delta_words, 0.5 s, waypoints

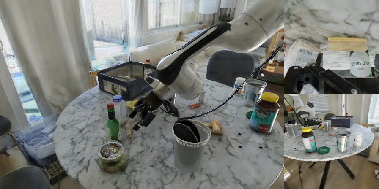R -55 451 627, -68 72 -15, 23 1 -97, 88. Camera 499, -1 45 89, 100 3 0

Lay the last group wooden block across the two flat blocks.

R left 18 down 32 near 6 tipnear 1 cw 1 tipleft 1
